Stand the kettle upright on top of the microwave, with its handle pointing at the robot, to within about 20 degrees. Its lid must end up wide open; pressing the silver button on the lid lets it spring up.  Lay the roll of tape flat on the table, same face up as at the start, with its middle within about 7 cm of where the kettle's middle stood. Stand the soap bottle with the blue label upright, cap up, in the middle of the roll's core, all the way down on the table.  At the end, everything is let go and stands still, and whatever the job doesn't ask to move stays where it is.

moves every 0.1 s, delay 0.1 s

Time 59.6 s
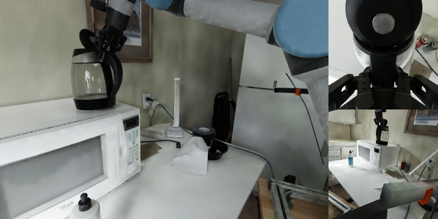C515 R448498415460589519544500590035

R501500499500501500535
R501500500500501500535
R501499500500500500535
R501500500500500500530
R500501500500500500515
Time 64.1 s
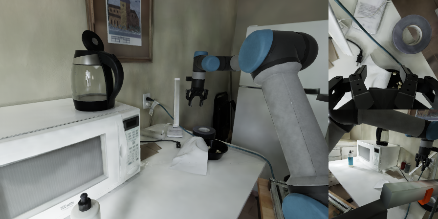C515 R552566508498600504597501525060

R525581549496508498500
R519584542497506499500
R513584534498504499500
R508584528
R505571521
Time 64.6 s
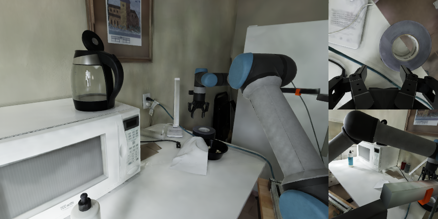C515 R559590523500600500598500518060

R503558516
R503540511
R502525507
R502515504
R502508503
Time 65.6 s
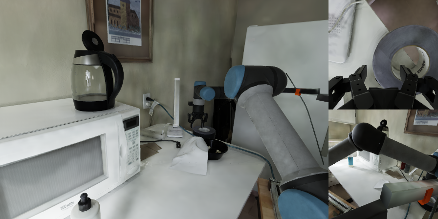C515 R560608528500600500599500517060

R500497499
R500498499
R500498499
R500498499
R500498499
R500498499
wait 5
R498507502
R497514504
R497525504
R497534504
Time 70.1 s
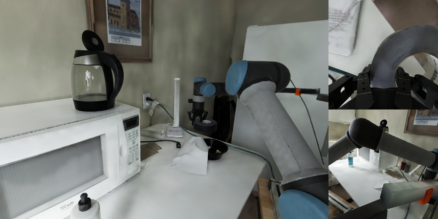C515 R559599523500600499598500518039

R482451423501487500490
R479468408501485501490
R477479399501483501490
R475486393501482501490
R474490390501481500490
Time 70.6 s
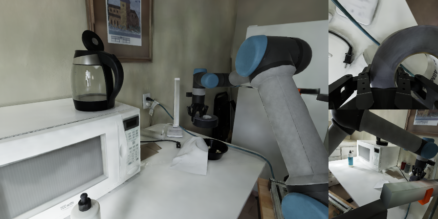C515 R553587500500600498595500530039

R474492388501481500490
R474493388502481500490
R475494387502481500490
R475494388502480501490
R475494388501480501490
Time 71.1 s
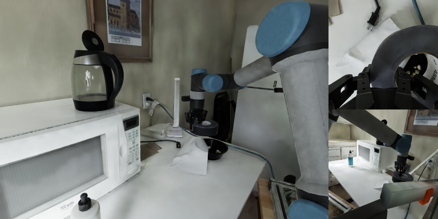C515 R545586467500600499588500548039

R475494388501480501490
R475495388501481500490
R474496388501481500490
R474500388501482500490
R475503389501482501490
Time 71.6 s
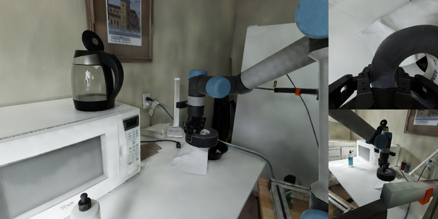C515 R537586433500600499576500565039

R475512391501484501490
R476520392501485501490
R477534398501488501490
R478546403501491501490
R480553414501495500490
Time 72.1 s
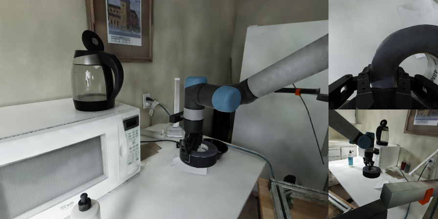C515 R529591400500600499565501576039

R483557424501497500490
R487548441
R490539456
R493525472
R496515484
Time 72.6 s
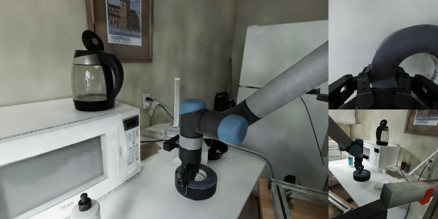C515 R524607379501600499562500578039

R497507492
R498503497
hold
hold
hold
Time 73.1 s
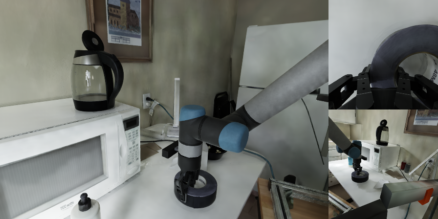C515 R524610376501600500562500579039

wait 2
R499505502
R499512502
R499517503
R499520502
R500520502
R501518501
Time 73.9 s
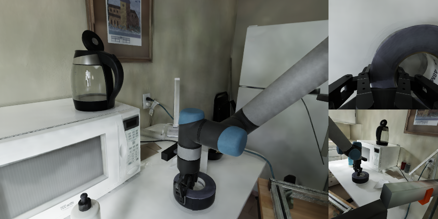C515 R523613376500600500562500579039

R501513501
R501509500
R501505500
R501503500
R501502500500500500529
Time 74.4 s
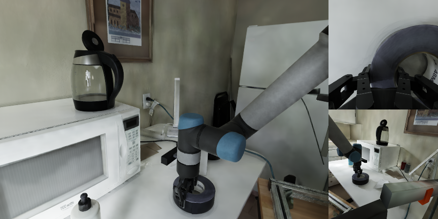C515 R523616376500600500562500579039

R501502500500500500529
R501501500500500500529
R501501500500500500529
R501500500500500500525
R501500500500500500510
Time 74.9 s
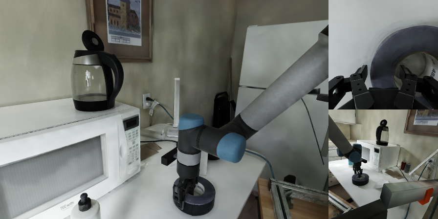C515 R523617376500600500562500579063

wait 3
R500493500
R500486500
R500467500
R499450500
R495428498
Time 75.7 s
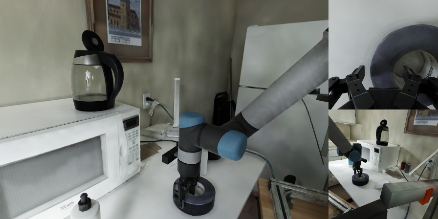C515 R523614376500600500562500579068

R491412495
R481403487500500500494
R472398480500500500494
R463399473500500500489
R457400468500500501489
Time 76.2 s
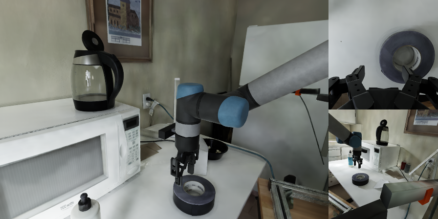C515 R519590374501600500562500579066

R448408460500500501489
R440416455500500501491
R430433447500500500495
R423448441
R417467437
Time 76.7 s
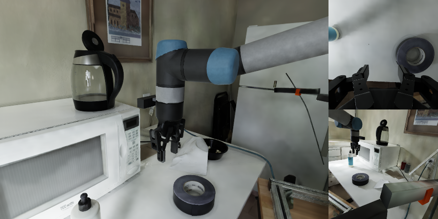C515 R503564363500600500562500579053

R413482434
R411495433
R409502432
R417513437
R425521443
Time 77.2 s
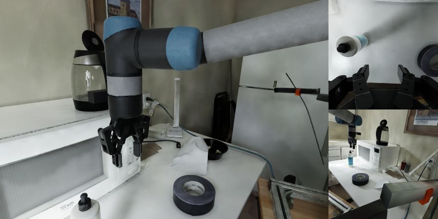C515 R477558345500600500562500579053

R442524455
R457524466
R472518478
R483511487
R491506492
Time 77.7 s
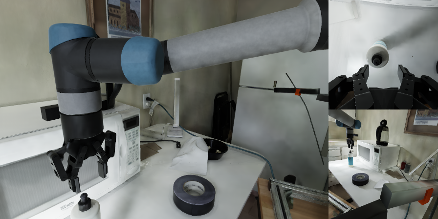C515 R461564333501600500562500579053

R495503495
R497501497
R498501498
R498500498
hold
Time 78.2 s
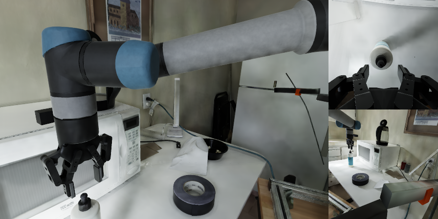C515 R460565331501600500562500579053

hold
hold
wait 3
R499506500
R498512499
R498522499
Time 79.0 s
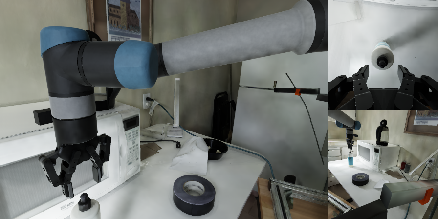C515 R459565331500600500562500579053

R498530499
R499532499
R500532499
R501524499
R501517499
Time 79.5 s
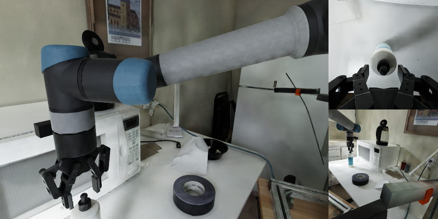C515 R458573331500600500562500579053

R501510500500500500460
R501506500500500500460
R501504500500500500460
R501503500
R501503500500500500460
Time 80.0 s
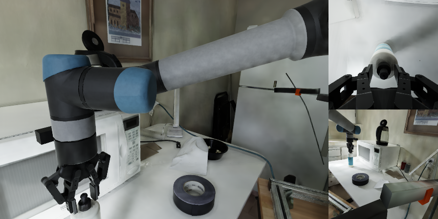C515 R458575331500600500562500579033

R501502500500500500475
R501502500500500500475
R502501500500500500475
R502501500
R502501500
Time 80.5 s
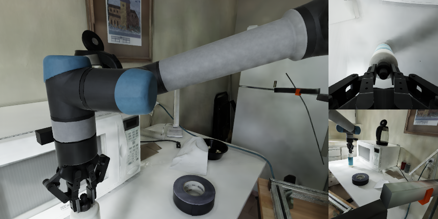C515 R458576331499600500562500579025

R502501500
R502501500
R502501500
R502501500
R502501500
R502501500
R502501500
R503494501
R504487502
R508469505
R511450508
R519440516
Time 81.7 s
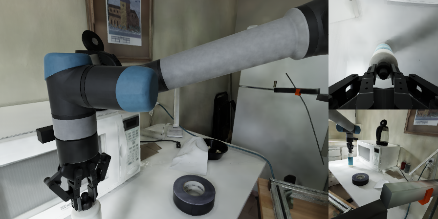C515 R459574331500600500562500579025

R527436523
R544446536
R559457548
R573471558
R582482565
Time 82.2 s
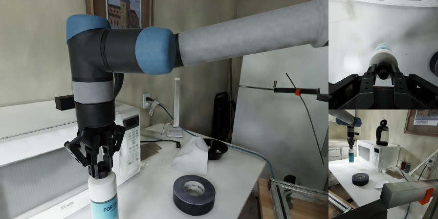C515 R469558339500600500562500579025

R588489569
R591493571
R593495572
R593496573
R593498573
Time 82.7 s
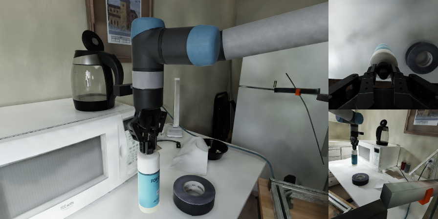C515 R492556357500600500562500579025

R593499572
R588505567
R582510562
R565511549
R550511538
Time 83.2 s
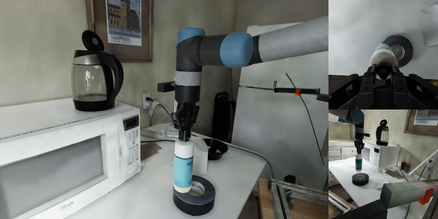C515 R521557380500600500562500579025

R533507525
R520504515
R511501508
R505499504
R503498502
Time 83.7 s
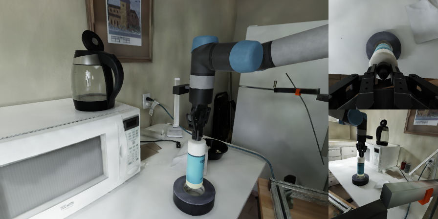C515 R531560387500600500562500579025

R501497501
R501497501
R500498500
hold
hold
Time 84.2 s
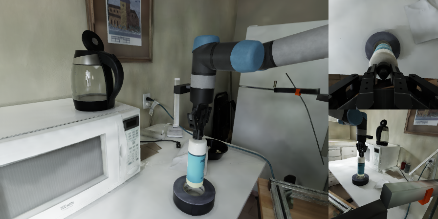C515 R532559388500600500562500579025

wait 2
R499505499
R499510498
R499519498
R499528498
R499536498
R500541498
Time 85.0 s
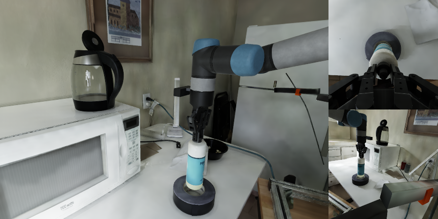C515 R532562388499600500562500579025

R500539499
R500535499
R500528499
R500523499
R500516499
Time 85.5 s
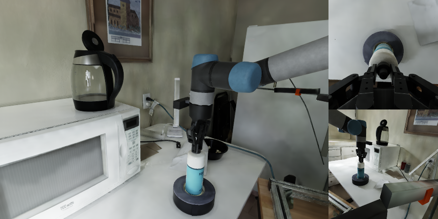C515 R532572387499600500562500578025

R500511499
R500507499
R500505499
R500504499
R500502500
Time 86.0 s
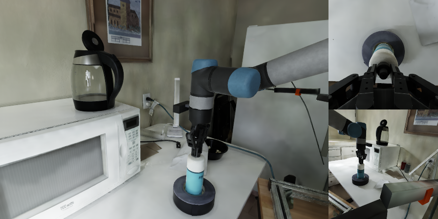C515 R532576387499600500562500579025

hold
hold
hold
R501500499499500499514
R501501499
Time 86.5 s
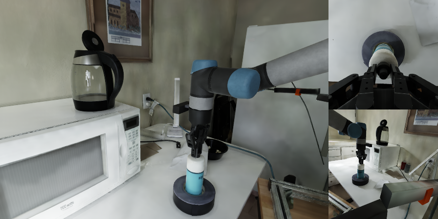C515 R531576387499600500562500579025

R501500499499500499528
R501500499500500499528
R501493500500500499525
R500486500500500500514
R500465500
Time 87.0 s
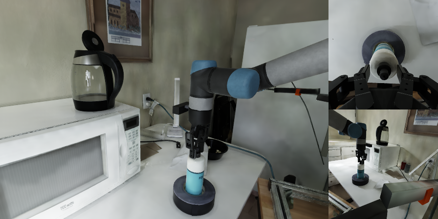C515 R532576387500600500562500579051

R500446501
R500430501
R500419501
R500427501
R500438500
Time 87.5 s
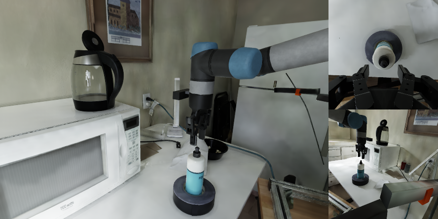C515 R531562387500600499562500579053

R501457500
R501472500
R501483500
R500490501
R500493501
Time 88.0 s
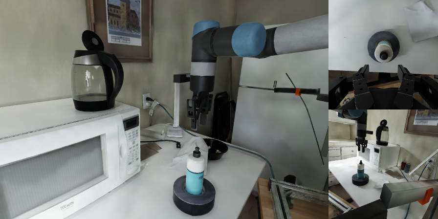C515 R532550387500600499562500579053

R500495501
R500497501
hold
hold
hold
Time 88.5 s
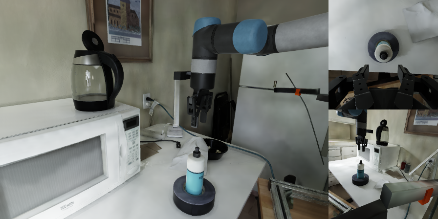C515 R531548387500600500562500579053

hold
hold
hold
hold
hold
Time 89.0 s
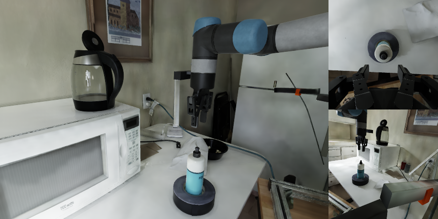C515 R531548387500600500562500579053

hold
hold
hold
hold
hold
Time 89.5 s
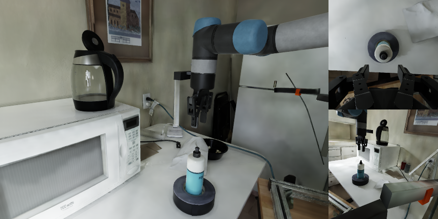C515 R532548387500600500562500579053

hold
hold
hold
hold
hold
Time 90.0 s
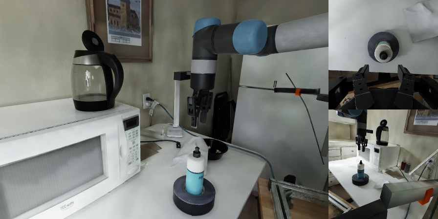C515 R532549387500600500562500579053

done
